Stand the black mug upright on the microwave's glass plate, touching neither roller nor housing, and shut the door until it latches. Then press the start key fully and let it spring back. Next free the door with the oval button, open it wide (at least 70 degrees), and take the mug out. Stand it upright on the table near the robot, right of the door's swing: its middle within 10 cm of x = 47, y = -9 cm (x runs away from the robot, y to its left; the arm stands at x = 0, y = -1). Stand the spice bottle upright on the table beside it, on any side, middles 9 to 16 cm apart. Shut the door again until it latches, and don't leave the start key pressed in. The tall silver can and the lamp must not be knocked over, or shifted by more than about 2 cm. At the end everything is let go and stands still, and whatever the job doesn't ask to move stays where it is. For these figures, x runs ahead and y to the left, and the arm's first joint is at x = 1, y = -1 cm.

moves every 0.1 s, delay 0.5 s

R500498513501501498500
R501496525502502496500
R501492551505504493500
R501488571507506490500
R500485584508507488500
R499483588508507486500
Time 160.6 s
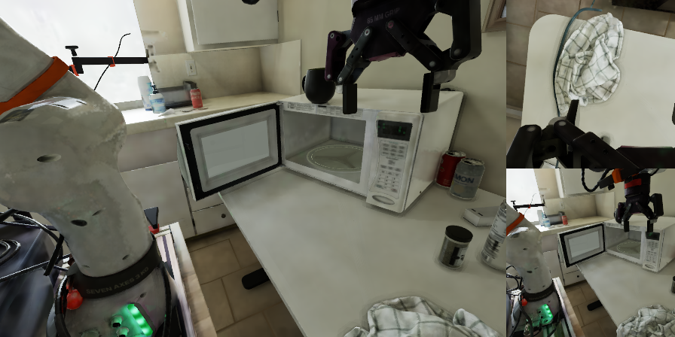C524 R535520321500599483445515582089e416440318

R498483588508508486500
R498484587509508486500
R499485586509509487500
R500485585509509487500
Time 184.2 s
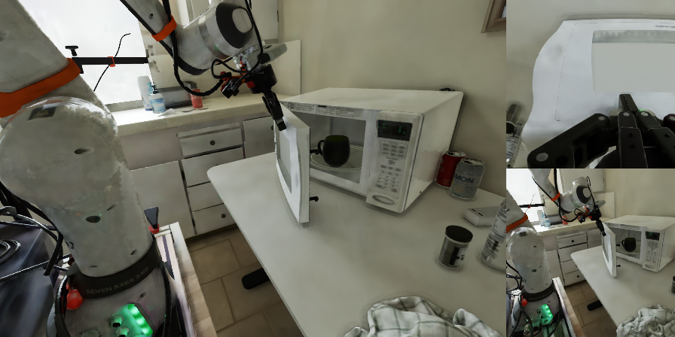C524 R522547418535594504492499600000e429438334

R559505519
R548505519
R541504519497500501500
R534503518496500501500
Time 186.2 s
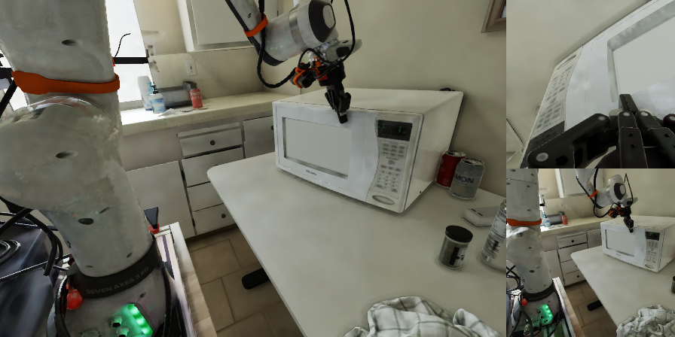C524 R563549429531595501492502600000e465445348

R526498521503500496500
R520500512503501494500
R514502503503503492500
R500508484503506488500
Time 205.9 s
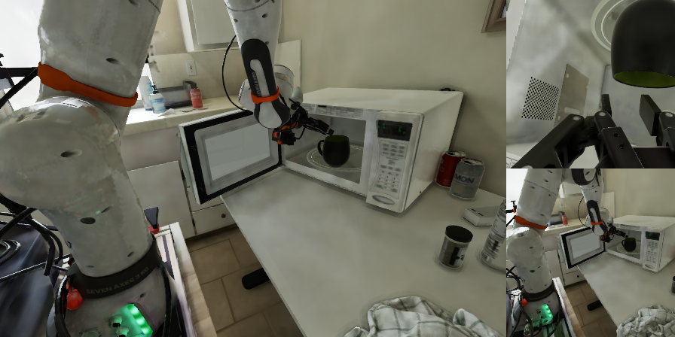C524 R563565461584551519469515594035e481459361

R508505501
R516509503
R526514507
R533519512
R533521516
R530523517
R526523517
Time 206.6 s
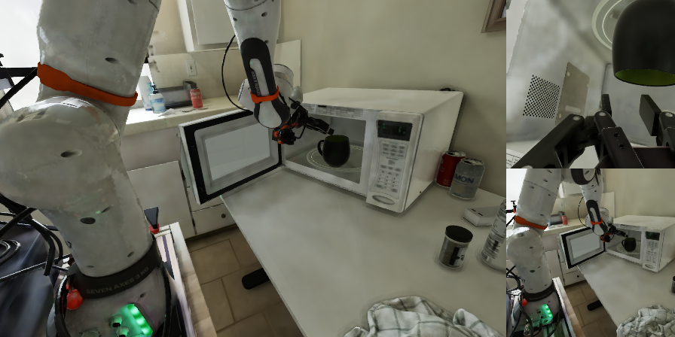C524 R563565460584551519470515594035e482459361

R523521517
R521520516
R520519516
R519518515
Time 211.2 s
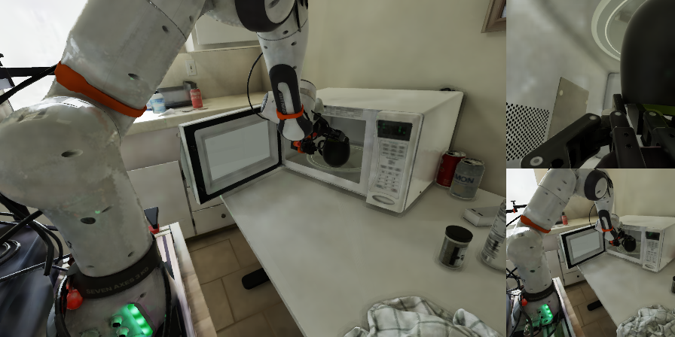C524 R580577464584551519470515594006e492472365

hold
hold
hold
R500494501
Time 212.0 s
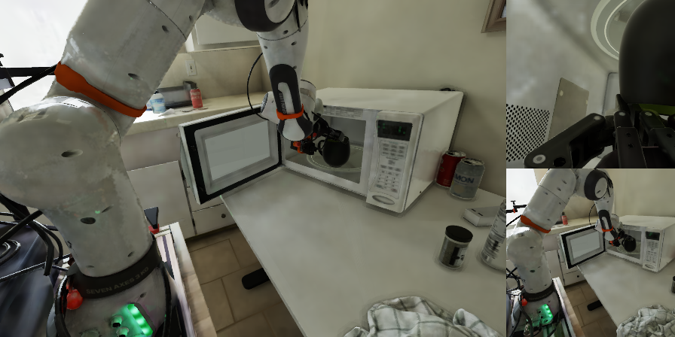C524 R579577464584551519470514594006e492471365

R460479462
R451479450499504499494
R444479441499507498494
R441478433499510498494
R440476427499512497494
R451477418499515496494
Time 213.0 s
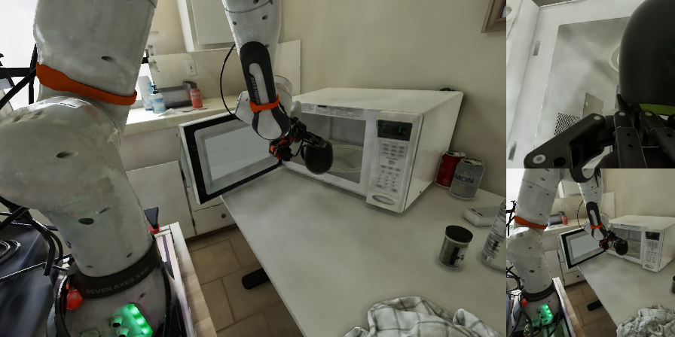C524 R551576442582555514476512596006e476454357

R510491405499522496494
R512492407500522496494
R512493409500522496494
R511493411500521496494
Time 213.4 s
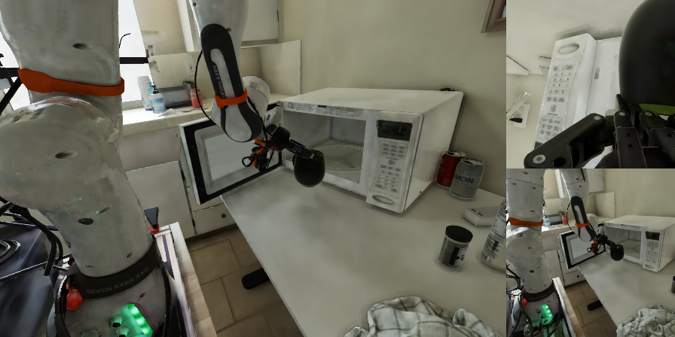C524 R543576419584555500491514599006e466446352

R511494411499521496494
R511493418499520497494
R511493424499519497494
R511495438499516497494
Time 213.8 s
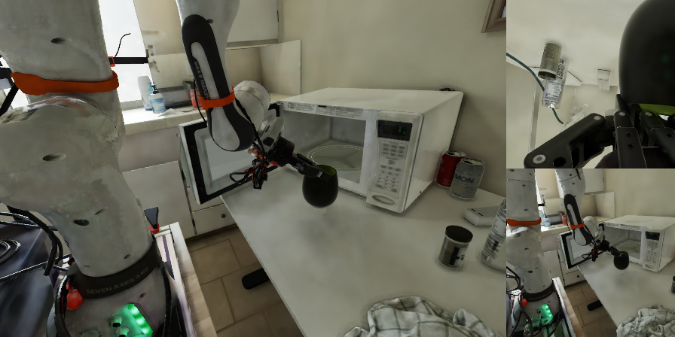C524 R544578390582554483512514598006e461443347

R511499450499513496494
R510506469499508496494
R511513484499504497494
R511516494499502497494
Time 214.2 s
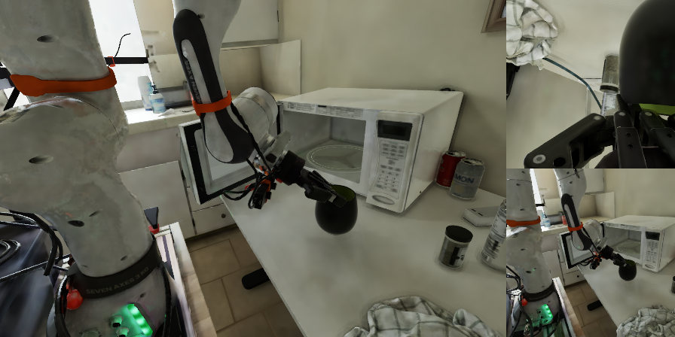C524 R545581361576554465533515593006e460442343

R512516499
R514514501
R516511503
R517506504
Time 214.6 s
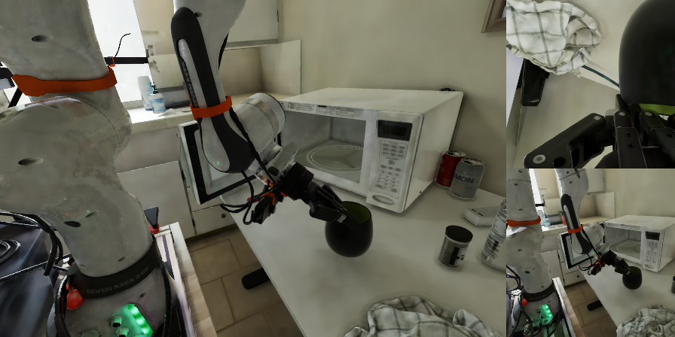C524 R544584351574553459540514590006e462442342

R517502504
R516500504
R515500503
R513500503
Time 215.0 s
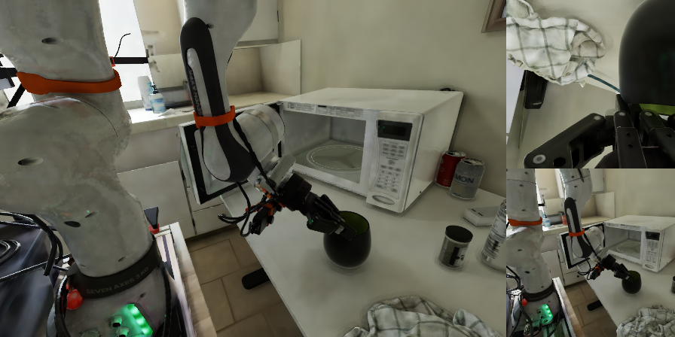C524 R543589350574553458541514590006e466444342

R509500502
R505500501
hold
hold
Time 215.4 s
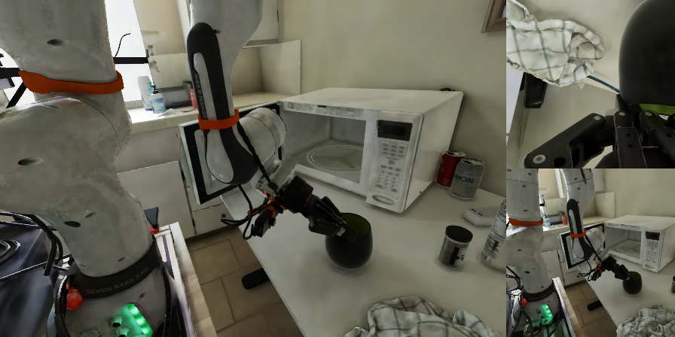C524 R545589350574552458541513590006e469445343

R498500500
R498500499
R498500499
R498500499
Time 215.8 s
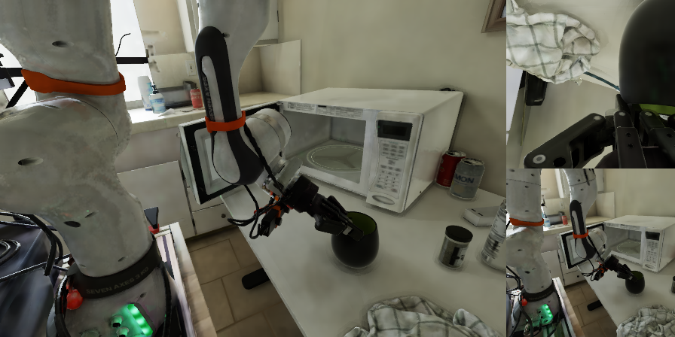C524 R548589351575551457542513590006e471446343

R498500499
R498500499
R497500499
R497500499
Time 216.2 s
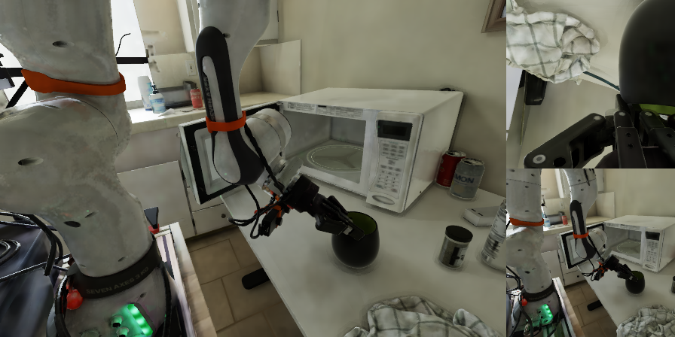C524 R548589351575551457542514590006e471446343

R497500499
R497500499
R498500499
R497500499
R497500499
R498500499
R498500499
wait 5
R500500501500500501529
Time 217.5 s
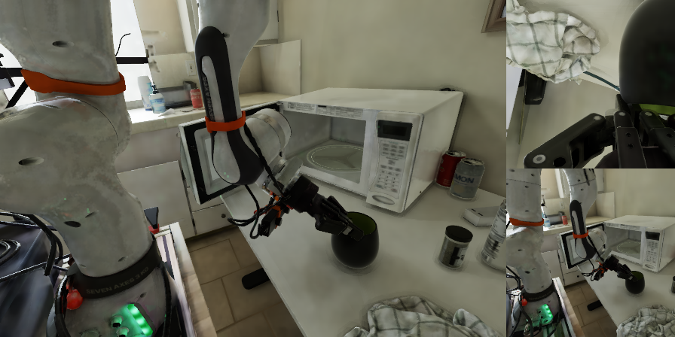C524 R548589351575551457542514590006e471446343

R500500501500500501529
R500500501500500500528
R501499500500501500518
R501499500500501500508
hold
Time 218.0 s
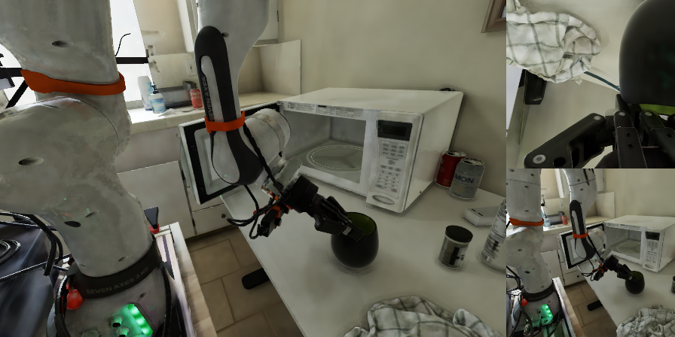C524 R547589351575551457541514590012e471446343

R502499501
R502499502
R502500502
R501500502
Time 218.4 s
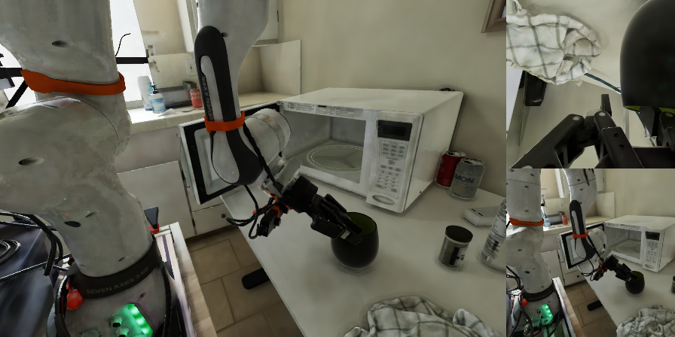C524 R547590350574552457542514590035e471446343

R501500502
hold
R497489503
R493478505
R493465507501500501500
R493455508502499501500
R512459504508501507514
R530466501513503512514
R551475496518506518526
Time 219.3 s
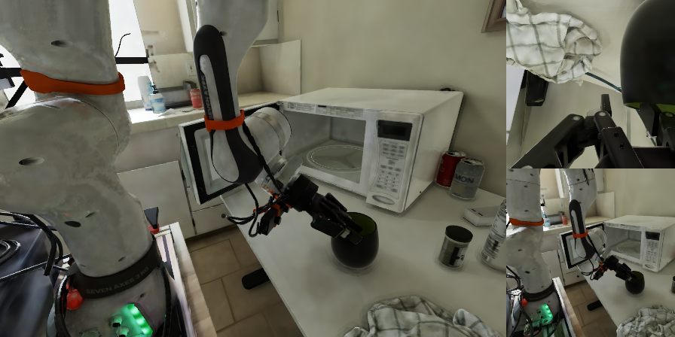C524 R547588351573552456543515589035e468445342

R568483493521508522516
R579498496521507523523
R584511500520506523515
R581532506516504522507
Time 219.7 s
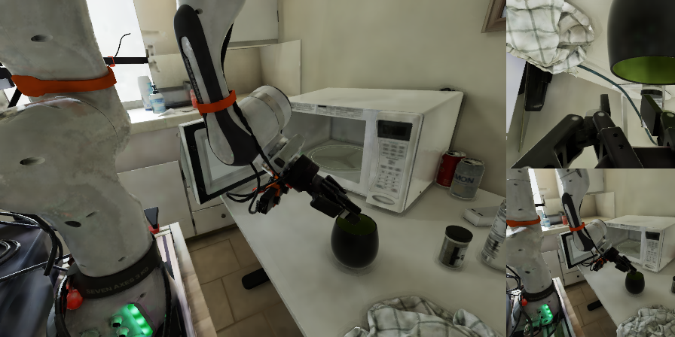C524 R549578356569560460543511590047e459441340

R577548511512502520500
R566555513509501517500
R557555513507500514500
R543547510505500511500
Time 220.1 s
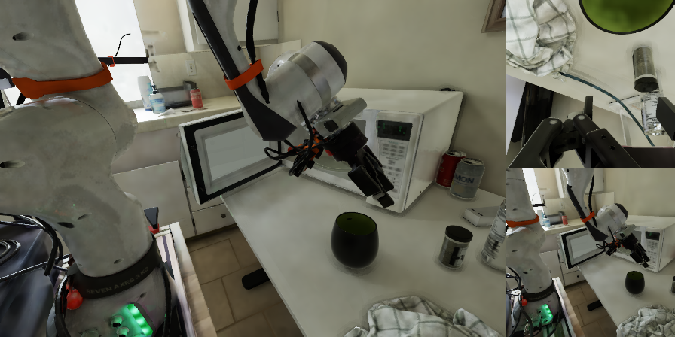C524 R569569355552580470549501587073e460441335

R532537506503501509500
R518527501500501507500
R508519499499502505500
R501515497498502505500
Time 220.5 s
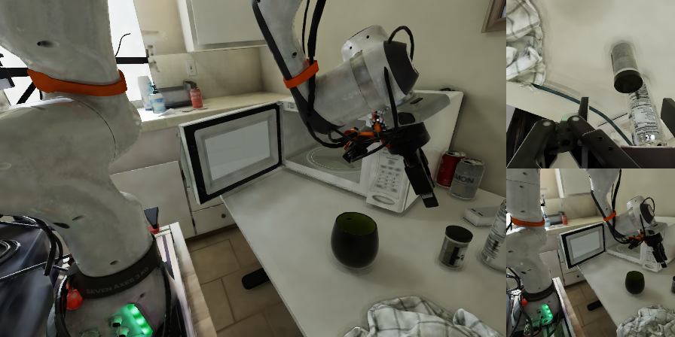C524 R591578358537591481549498587072e479450333

R497513496498502504500
R495513495498502504500
R495514495498502504500
R496512496498502504500
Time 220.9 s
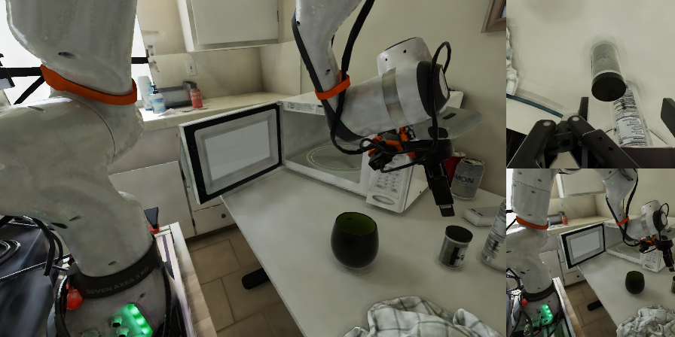C524 R598583360535593484548497588072e488456332

R499509497
R500505499
hold
hold
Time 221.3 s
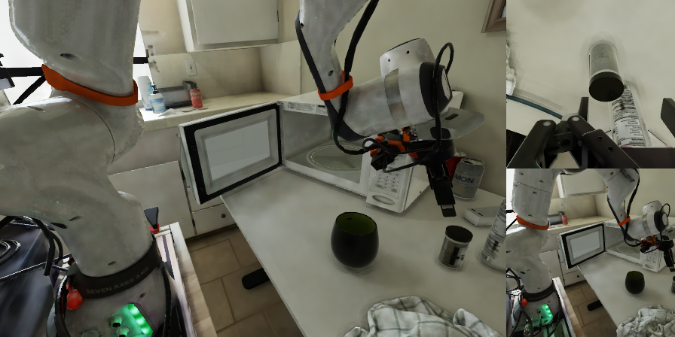C524 R597584359532593483549499587072e489457332

hold
R499498500
R499498499
R499498499
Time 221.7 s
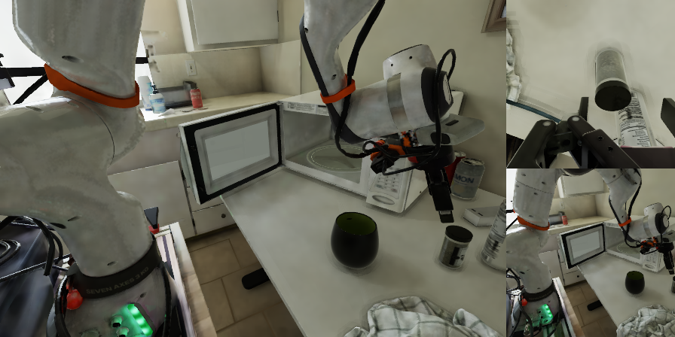C524 R597586359530594482550501587072e490458331

R499498499
R499498499
R499498499
R499498499
R499498499
R499498499
R499498499
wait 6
R502510497
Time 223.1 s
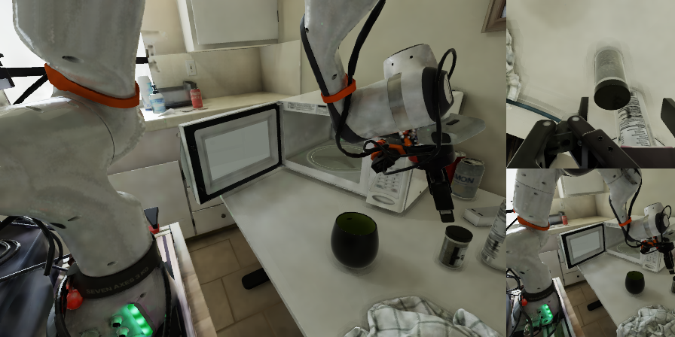C524 R597586359530594482550501587072e491458331

R505520495
R510531492
R514540491
R518541495
R521537499503500498500
R522533502503500498500
R521530503503500498500
R520526504503500498500
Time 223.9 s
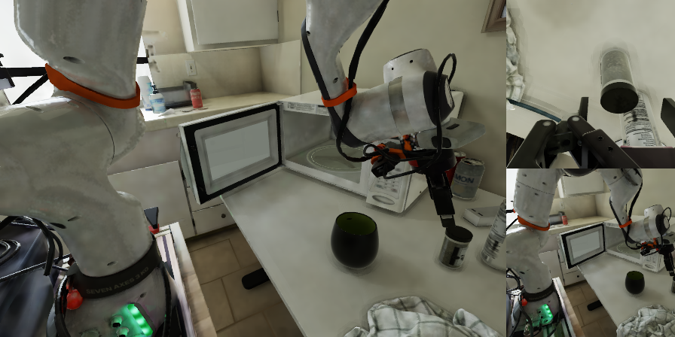C524 R596591355529594480550503586072e493460331

R519525505502499497500
R517519505502499497500
R514515506502499498500
R513511507502500498500
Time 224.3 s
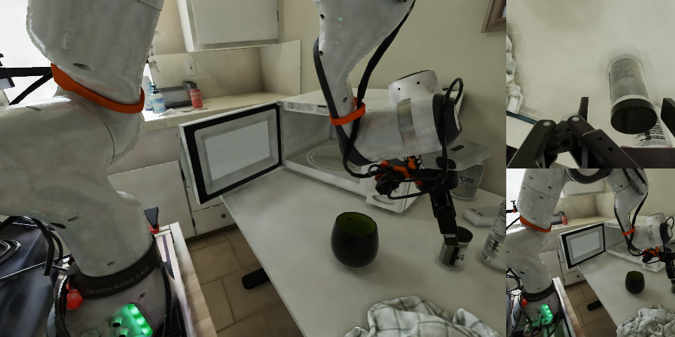C524 R599599353528594480550503586072e497465330

R512508507502500498500
R511508507
R510508506
R509508505
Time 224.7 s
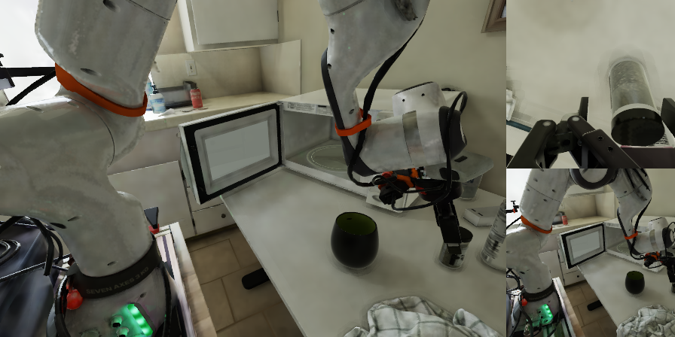C524 R600603353529594480550503586072e500468330

R507507504
R504504502
R502501501
hold
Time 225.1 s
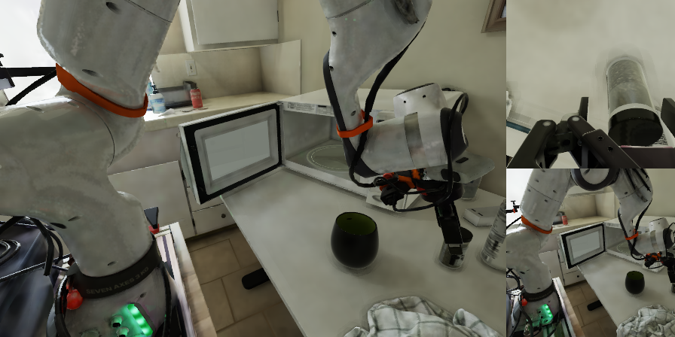C524 R602603354530594481550502586072e500469330

R499497499
R499497499
R498498499
R498498499
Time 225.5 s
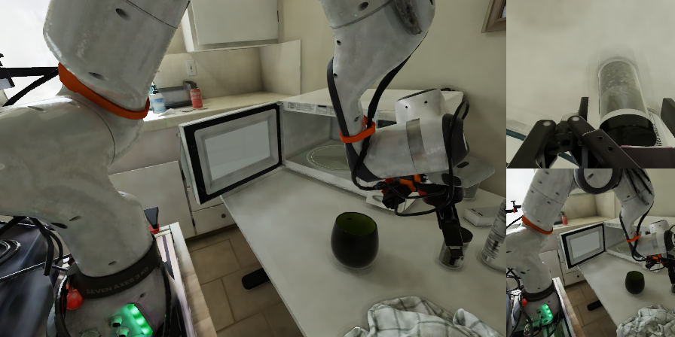C524 R603605355530594482550500586072e502471331

R498498499
R498498499
R498498499
R498498499
R498498499
R498498499
R498498499
R498499499
R497499499
R497500499
R497500499
R498500499
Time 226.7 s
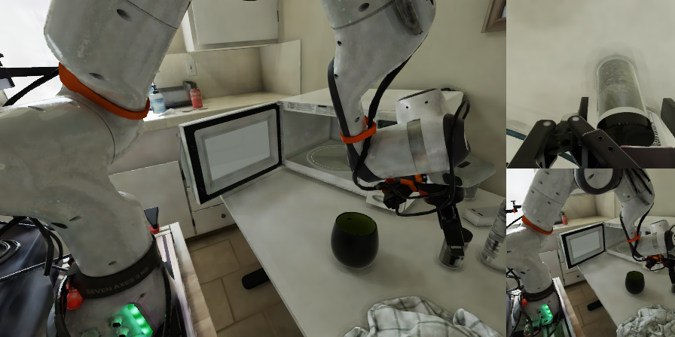C524 R604605355531593482550500586072e502471331

hold
hold
hold
hold
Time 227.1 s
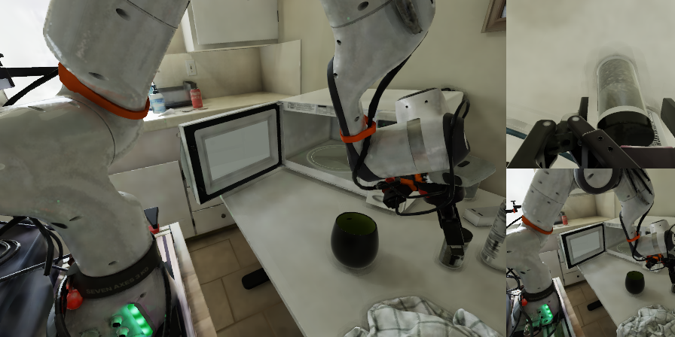C524 R603605355531593482550500587072e502470331

R500500499500500500460
R500500500500500500460
R500500500500500500460
R500500500500500500460
R500500500500500500460
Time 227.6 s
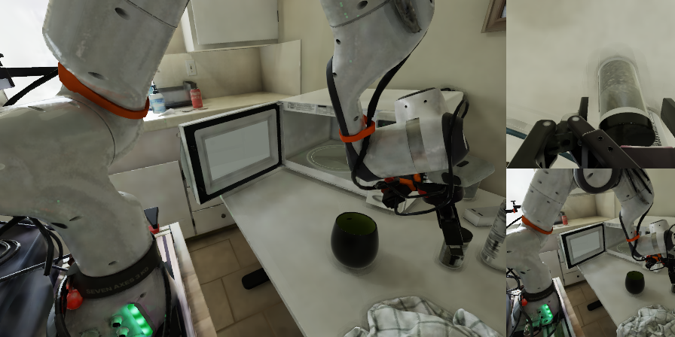C524 R603605355531594482550500586071e502470331

R500501500500500500460
R500501500500500500460
R500501500500500500460
hold
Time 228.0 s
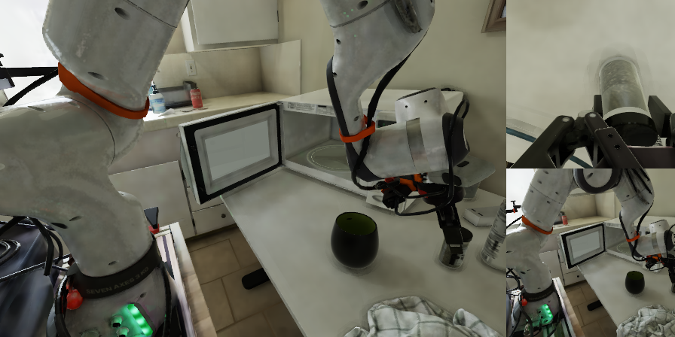C524 R603604354530594482550500586044e502470331

hold
hold
hold
R500491500
